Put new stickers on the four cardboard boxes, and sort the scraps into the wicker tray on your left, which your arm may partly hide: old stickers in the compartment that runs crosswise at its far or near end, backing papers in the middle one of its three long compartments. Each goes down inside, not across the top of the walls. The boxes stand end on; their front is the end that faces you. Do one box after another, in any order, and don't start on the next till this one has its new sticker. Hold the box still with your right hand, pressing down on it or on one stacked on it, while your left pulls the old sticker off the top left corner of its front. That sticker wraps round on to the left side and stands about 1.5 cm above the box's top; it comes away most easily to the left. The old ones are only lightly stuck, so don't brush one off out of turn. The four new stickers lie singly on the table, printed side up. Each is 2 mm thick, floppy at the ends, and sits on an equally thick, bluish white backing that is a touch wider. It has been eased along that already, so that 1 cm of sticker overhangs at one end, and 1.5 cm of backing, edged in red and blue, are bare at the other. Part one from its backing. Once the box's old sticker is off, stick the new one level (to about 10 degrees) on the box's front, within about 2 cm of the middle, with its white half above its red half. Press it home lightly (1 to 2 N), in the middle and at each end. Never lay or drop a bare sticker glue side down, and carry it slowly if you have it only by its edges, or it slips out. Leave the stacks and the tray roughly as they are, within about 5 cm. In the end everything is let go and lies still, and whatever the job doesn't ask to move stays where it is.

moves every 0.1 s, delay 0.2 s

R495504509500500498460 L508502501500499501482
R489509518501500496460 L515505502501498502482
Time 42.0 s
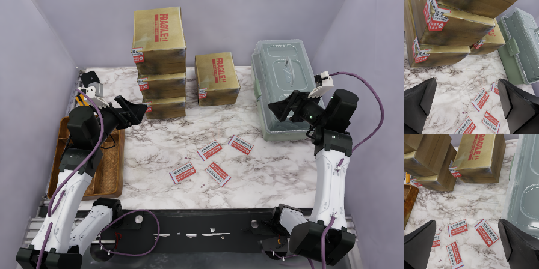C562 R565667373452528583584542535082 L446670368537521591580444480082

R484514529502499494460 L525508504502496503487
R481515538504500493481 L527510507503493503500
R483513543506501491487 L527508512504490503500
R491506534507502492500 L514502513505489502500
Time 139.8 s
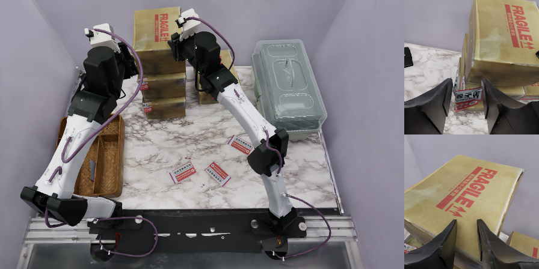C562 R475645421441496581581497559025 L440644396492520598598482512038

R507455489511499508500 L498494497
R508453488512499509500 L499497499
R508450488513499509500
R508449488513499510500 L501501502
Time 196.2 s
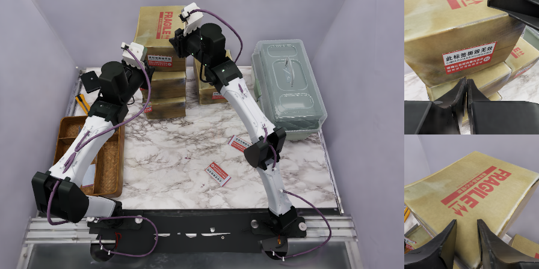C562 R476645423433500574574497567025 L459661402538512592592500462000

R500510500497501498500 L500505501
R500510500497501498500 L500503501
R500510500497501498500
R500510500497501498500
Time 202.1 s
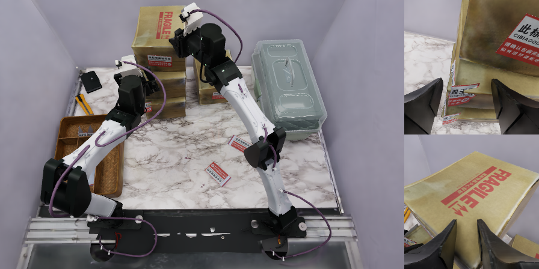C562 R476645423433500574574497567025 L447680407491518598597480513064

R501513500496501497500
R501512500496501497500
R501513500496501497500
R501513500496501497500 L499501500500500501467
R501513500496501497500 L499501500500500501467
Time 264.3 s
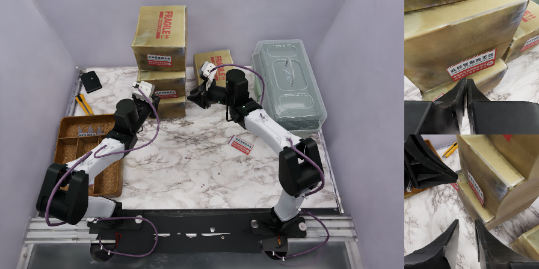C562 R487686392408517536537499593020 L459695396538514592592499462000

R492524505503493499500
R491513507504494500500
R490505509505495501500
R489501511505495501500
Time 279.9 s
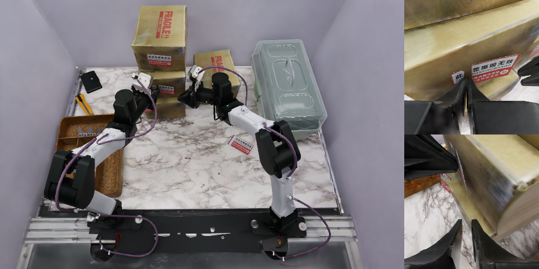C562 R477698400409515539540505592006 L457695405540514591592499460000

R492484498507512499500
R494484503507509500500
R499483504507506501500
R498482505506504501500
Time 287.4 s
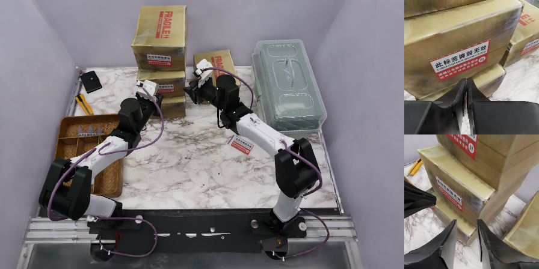C562 R487679399425510565565493576025 L462694398537512592593501462000

R494437474503495508500 L508502503497502499500
R494435478503496508500 L507504503497502500500
R495434481503498508500 L507505503497502500500
R494446480502496507500 L507504503497502500500
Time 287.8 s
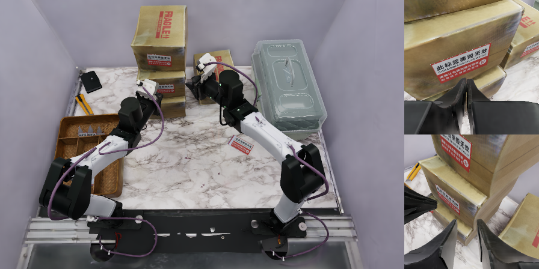C562 R489668399428507569568492573025 L462694399537511592593501463000

R491448485502497508500 L507502503497502500500
R489449490501498508500 L507501503497502499500
R487444497502499508500 L507502504497502499500
R481452506502500508500 L507504504497502500500
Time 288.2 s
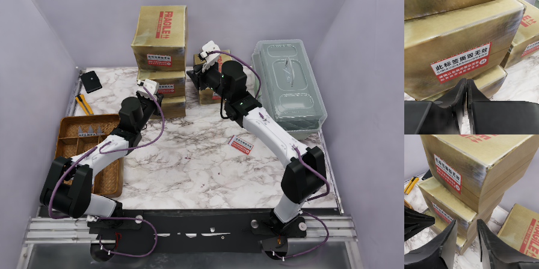C562 R491655401432501573573492568025 L462694399537511592593501463000

R474470514500500507500 L506506503496502500500
R472488513497498505500 L505506502497502500500
R468495516497497504500 L504504502497502500500
R465492515498497504500 L505504502497502500500
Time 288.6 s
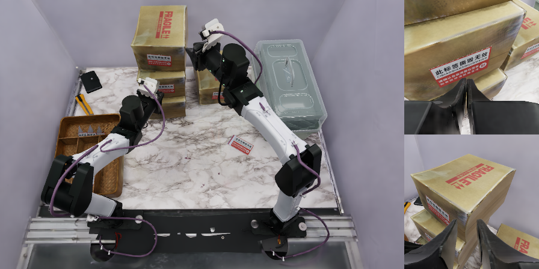C562 R490640410439490579579492560025 L463694400537511592593501463000

R468486506499495505500 L505503502497502500500
R467487505500495505500 L505504502497502500500
R466491505499495505500 L505505503497502500500
R463491505500494505500 L505506503497502500500
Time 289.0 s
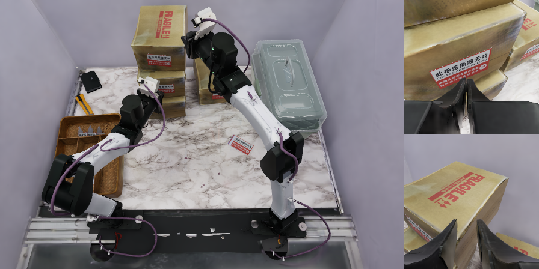C562 R487640421445489583583493555025 L463693401537511592593501463000

R462497504498494504500 L504505504497502500500
R465509495494492500500 L504503504497502500500
R468513486492491499500 L503502504497502500500
R470516477490490497500 L503503503497502500500
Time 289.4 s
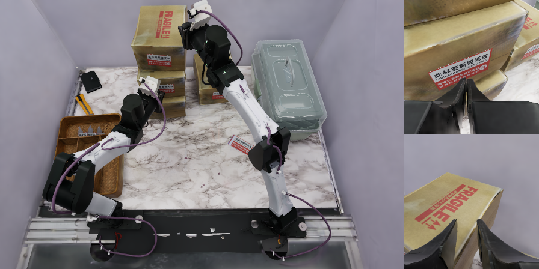C562 R484638431450485585586493550025 L463694402537512592593501463000

R471514474490489497500 L502505502497502500500
R470509473492489499500 L502507501496502500500
R470507473493489499500 L502507501496502500500
R470509473492489499500 L503506500497502500500
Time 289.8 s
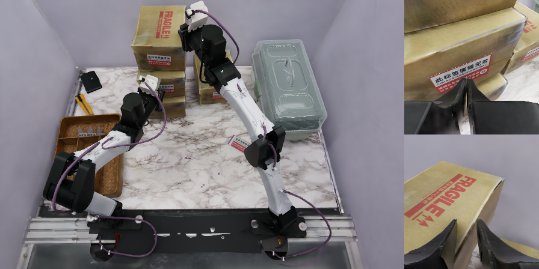C562 R484644431450493586587493549025 L463693402537511592593501463000

R470512473491489498500 L503506500497502500500
R469515473490488497500 L503506500497502500500
R469517473490488497500 L502505500497501500500
R468520473489488497500 L501503500
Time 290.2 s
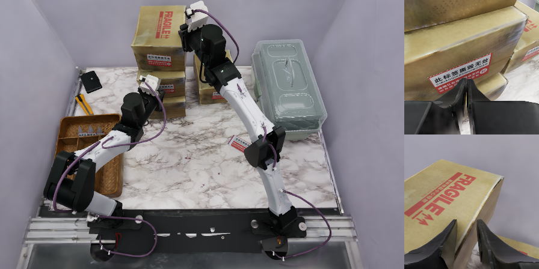C562 R484644431451495587587493549025 L464694403538512592592500462000

R468519475490488498500
R468519475490488498500
R468519475491488498500
R467518476491488498500
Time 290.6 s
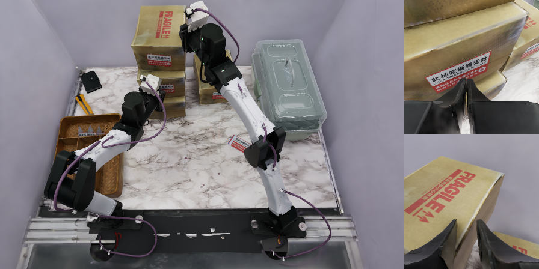C562 R484644430451497587587494549025 L464695402538514591592500461000

R467518476492488498500
R469518477492489497500
R475517482493490498500
R485516488494492497500
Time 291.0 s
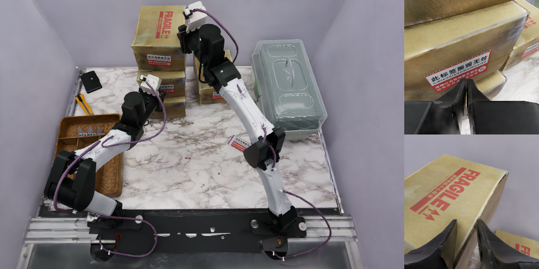C562 R479645427447498585585495552025 L464695402538514591592500461000

R493516494494495497500
R496515496495496497500
R497514496495497497500
R498513497496498497500
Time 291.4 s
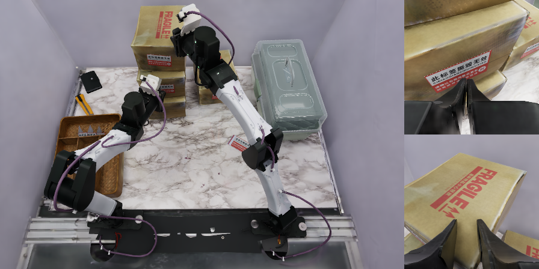C562 R477645425444499583583497555025 L464695402538514591592500461000

R499513499496499497500
R500512500497500497500
R500512502497500497500
R500512501497500497500
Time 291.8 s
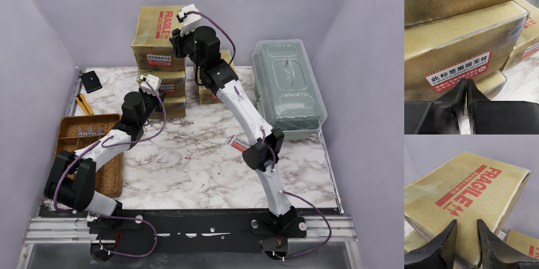C562 R476645424443500582582497557025 L464695402538514591592500461000

R500512501497500497500
R500512502497500497500
R500512502497500497500
R500511501498500497500
R500511501498500497500
R500512502498501497500
R500511502498501497500
R500511503498501497500
R500511503498501497500
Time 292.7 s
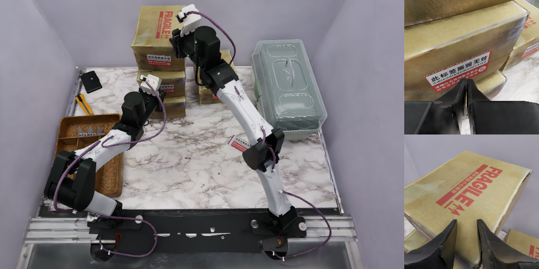C562 R476645424442500582582497558025 L464695403538514591592500461000

R500511503498501498500 L500499501
R500511503498501498500 L500499503
R500511503498501497500 L500499506
R500511503498501497500 L499499508
R500511503498501497500 L498499508
R500511503498501498500 L498498506
R500511503498501498500 L499498505
R500511503498501497500 L501498503
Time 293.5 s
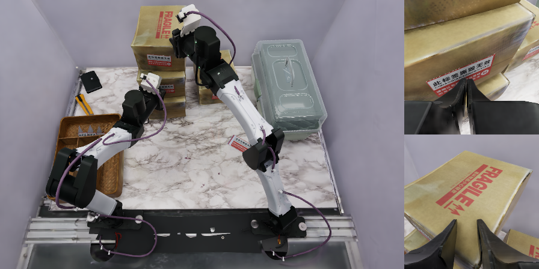C562 R476645424442500582582497558025 L463695405537515592593500462000

R500511503498501497500 L501498502
R500511503498501498500 L500498502
R500511503498501498500 L500498502
R500511503498501497500 L500498502
R500511503498501497500 L500498502
R500511503498501497500 L500498502
R500511503498501497500 L500498502
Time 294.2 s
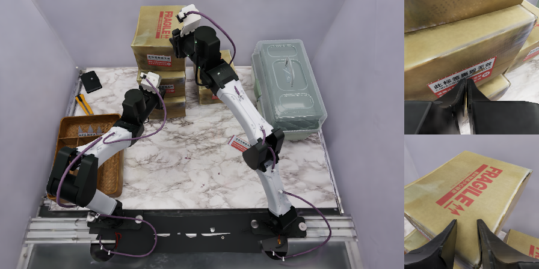C562 R476645424442500582582497558025 L464695405538515591592499462000

R500511503498501498500 L500498501
R500511503498501498500 L499498501
R500511503498501497500 L499498501
R500511503498501497500 L499498501
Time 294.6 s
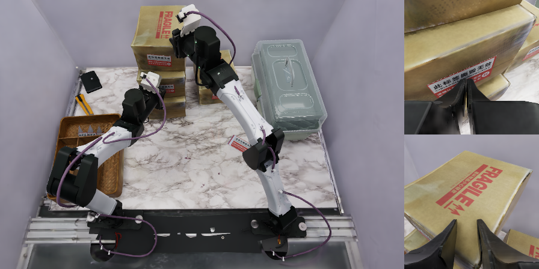C562 R476645424442500582582497558025 L464695405539515591592499461000

R500511503498501498500 L499498501
R500511503498501498500 L497499494
R500511503498501497500 L495499488
R500511503498501497500 L494499483
R500511503498501498500 L493500479
R500511503498501498500 L493501478
R500511503498501497500 L494504479
R500511503498501497500 L495508481
R500511503498501498500 L495510481
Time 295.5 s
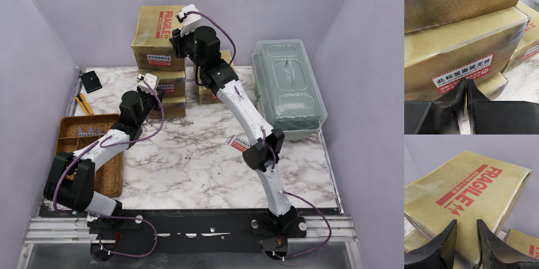C562 R476645424442500582582497558025 L463692402539512591592499461000

R500511503498501498500 L494510481
R500511503498501498500 L494509481
R500511503498501497500 L495508484
R500511503498501497500 L496510486
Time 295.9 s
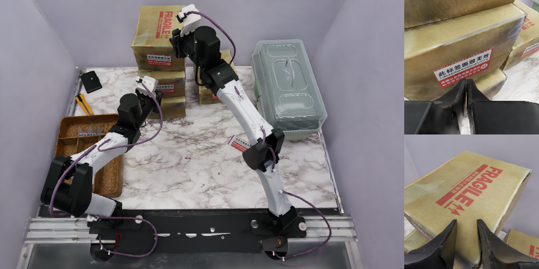C562 R476645424442500582582497558025 L462693400539512592592499461000

R500511503498501498500 L497511488
R500511503498501498500 L498512489497501501500
R500511503498501498500 L498512488497501501500
R500511503498501498500 L498512489497501501500
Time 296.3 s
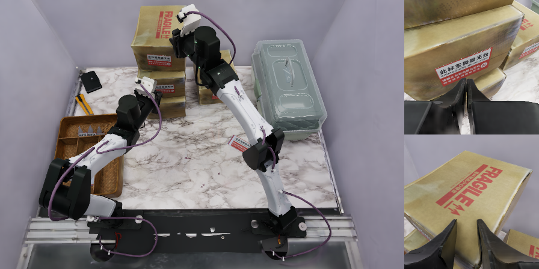C562 R476645424442500582582497558025 L461692399538511592592499461000

R500511503498501497500 L498510490
R500511503498501497500 L499505494
R500511503498501498500 L500503497
R500511503498501498500 L500503499
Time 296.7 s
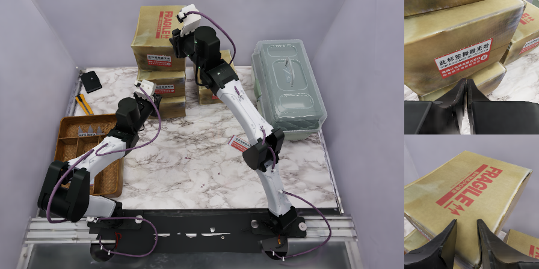C562 R476645424442500582582497558025 L460694397538513591592499461000

R500511503498501498500 L501504499
R500511503498501498500 L501504499
R500511503498501498500 L501503499
R500511503498501497500 L501503500
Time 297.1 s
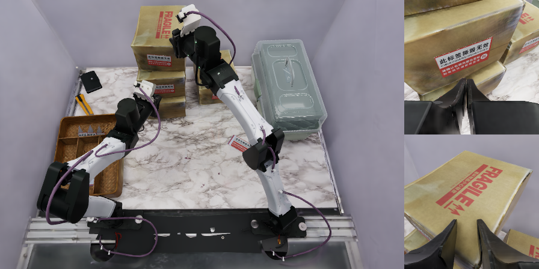C562 R476645424442500582582497558025 L460694397538513591592499461000

R500511503498501498500 L501501500
R500511503498501498500
R500511503498501498500
R500511503498501497500
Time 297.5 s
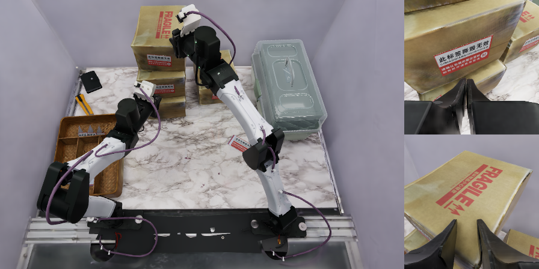C562 R476645424442500582582497558025 L460695396538514591592499461000

R500511503498501497500
R500511503498501498500 L497502493500496499540
R500511503498501498500 L492505487499493497540
R500511503498501498500 L484509478499485495540
R500511503498501497500 L478508474499479491526
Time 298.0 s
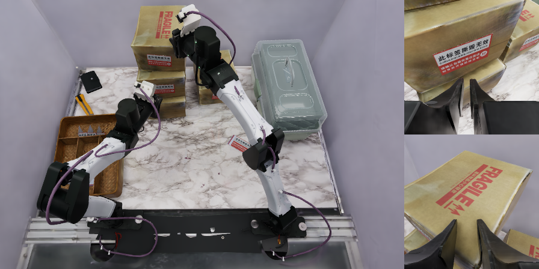C562 R476645424442500582582497558025 L459697395538515591593499462038

R500511503498501497500 L483502482500482492522
R500511503498501498500 L479501492501479491512
R500511503498501498500 L475503499500476490500
R500511503498501498500 L479506499500480492500
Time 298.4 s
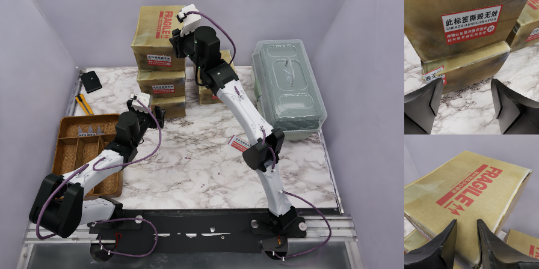C562 R476645424442500582582497558025 L455700388525516595597494475064

R500511503498501498500 L480505503500481492500
R500511503498501498500 L482501508501482492500
R500511503498501498500 L484501510501483492500
R500511503498501498500 L486503511501484493500
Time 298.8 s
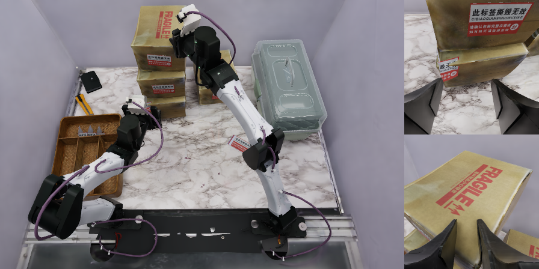C562 R476645424442500582582497558025 L450703387510517598599489492064

R500511503498501498500 L490500509502488494500
R500511503498501498500 L492495510503489494500
R500511503498501497500 L494493511503491494500
R500511503498501497500 L493493512503491494500
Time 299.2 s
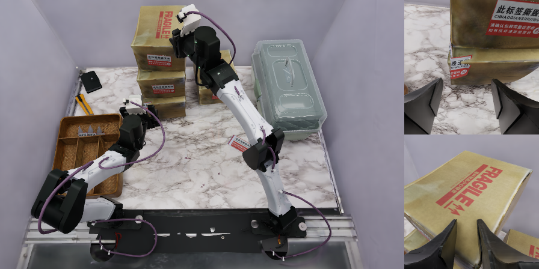C562 R476645424442500582582497558025 L447706389501520598599486502064

R500511503498501498500 L494493514503491495500
R500511503498501498500 L495490513504492495500
R500511503498501498500 L496489511504493496500
R500511503498501497500 L497488509505494496500
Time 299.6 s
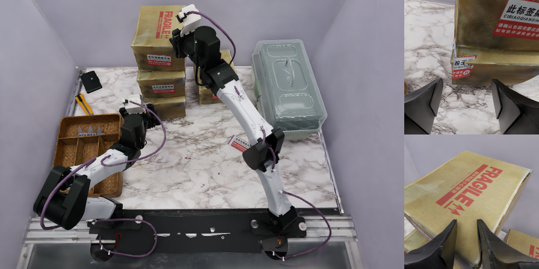C562 R476645424442500582582497558025 L446708390497521598598484507064

R500511503498501497500 L497487508505495497500
R500511503498501498500 L498487508505495497500
R500511503498501498500 L498488508504496497500
R500511503498501498500 L499490507503497497500
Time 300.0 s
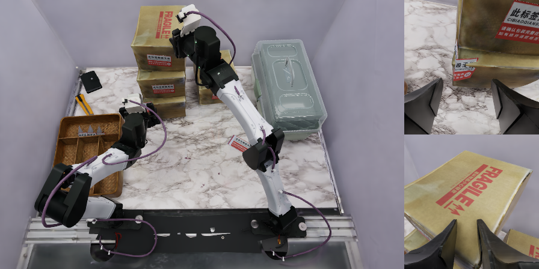C562 R476645424442500582582497558025 L445707391495520598598483509064

R500511503498501498500 L500493504502498498500
R500511503498501498500 L499497501
R500511503498501498500
R500511503498501498500
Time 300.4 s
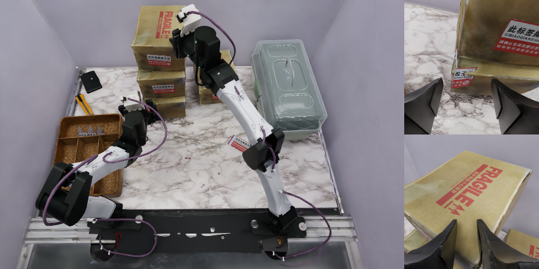C562 R476645424442500582582497558025 L445704393492517598597480511064

R500511503498501498500
R500511503498501498500
R500511503498501498500
R500511503498501498500
R500511503498501498500
R500511503498501498500
R500511503498501498500
R500511503498501498500
R500511503498501498500 L500502504
R500511503498501498500 L500503508
R500511503498501497500 L498503516
R500511503498501498500 L497502522
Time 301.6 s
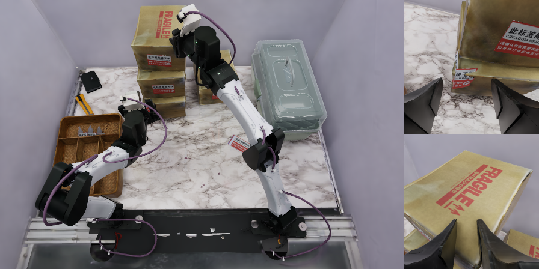C562 R476645424442500582582497558025 L445705393492518598597480512064

R500511503498501498500 L498500519
R500511503498501498500 L501500517
R500511503498501498500 L503500515503502500500
R500511503498501498500 L502500513503502500500
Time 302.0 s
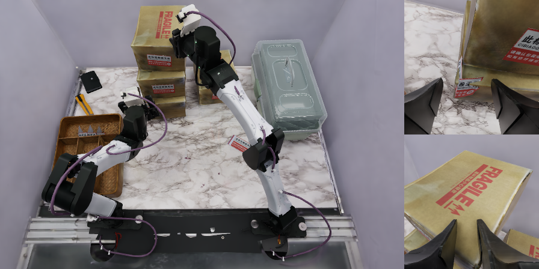C562 R476645424442500582582497558025 L443707398490520597597481514064

R500511503498501497500 L502501510503502500500
R500511503498501498500 L502501506503502500500
R500511503498501498500 L502501505503502500500
R500511503498501498500 L502503504
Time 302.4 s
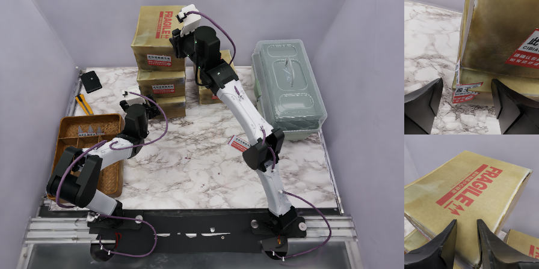C562 R476645424442500582582497558025 L444709401490519598597480514064

R500511503498501498500 L501505503
R500511503498501498500 L501506502
R500511503498501498500 L501505501
R500511503498501498500 L500505500
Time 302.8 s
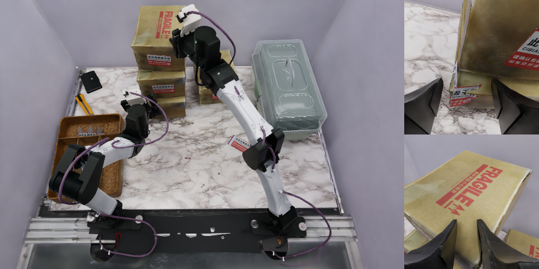C562 R476645424442500582582497558025 L444710402490518598597480513064

R500511503498501498500 L500504499
R500511503498501497500 L500504499
R500511503498501498500 L500505499
R500511503498501498500 L499505498
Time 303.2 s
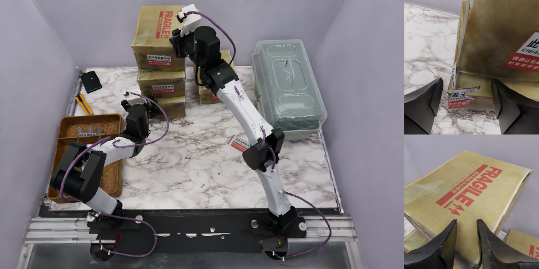C562 R476645424442500582582497558025 L444710402490517598597479513064

R500511503498501498500 L499505498
R500511503498501498500 L499505498
R500511503498501498500 L499503499
R500511503498501498500 L499502499
